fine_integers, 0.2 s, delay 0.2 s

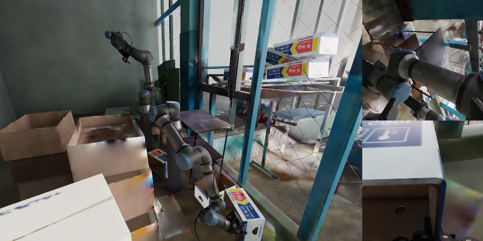R 113 -1005 108, 74 -34 -57, -42 -91 -1, 6. L 5 593 1177, 47 -58 -66, 55 -40 74, 88. Camera -677 -1432 1173, 53 78 -34, 83 -56 0
11314,-100528,10750,25643,-5713,13358,551,529,59319,117666,21022,9627,2637,8759

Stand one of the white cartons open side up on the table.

11317,-100554,13635,25630,-5701,13358,4,516,59295,117647,21011,9615,2637,8760
